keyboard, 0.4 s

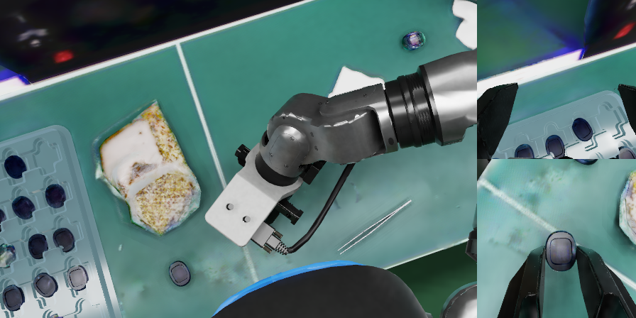R 12 614 64, -28 87 -41, -80 3 60, 23. L -315 553 154, 5 61 79, 100 -3 -4, 82. Camera 661, 0 98 21, 100 0 0

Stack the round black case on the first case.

R> x9
